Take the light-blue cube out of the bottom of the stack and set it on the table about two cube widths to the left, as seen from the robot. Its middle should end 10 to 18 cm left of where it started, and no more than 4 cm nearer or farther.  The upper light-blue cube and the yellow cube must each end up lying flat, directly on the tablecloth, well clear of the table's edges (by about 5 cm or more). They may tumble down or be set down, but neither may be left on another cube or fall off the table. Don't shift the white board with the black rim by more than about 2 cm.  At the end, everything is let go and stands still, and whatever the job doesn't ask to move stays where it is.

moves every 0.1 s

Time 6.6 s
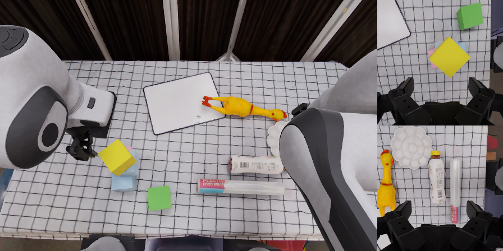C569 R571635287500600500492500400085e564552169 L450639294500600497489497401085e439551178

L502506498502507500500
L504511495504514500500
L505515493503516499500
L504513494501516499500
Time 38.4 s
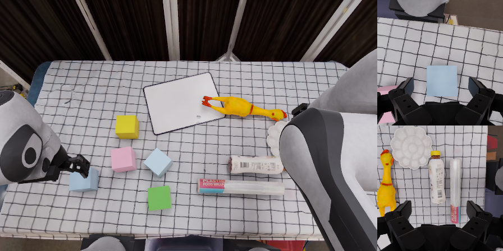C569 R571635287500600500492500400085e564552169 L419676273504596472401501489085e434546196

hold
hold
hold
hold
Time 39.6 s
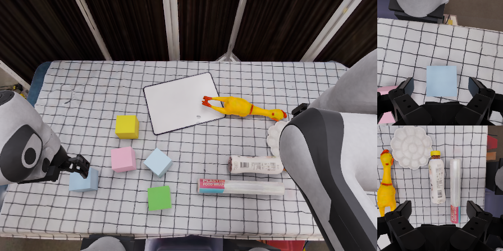C569 R571635287500600500492500400085e564552169 L419676273503596471401500489085e434546196

hold
hold
hold
hold
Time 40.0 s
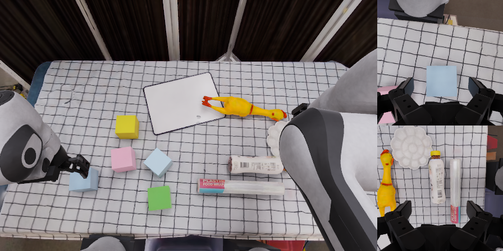C569 R571635287500600500492500400085e564552169 L419676273503596471401500489085e434546196

done
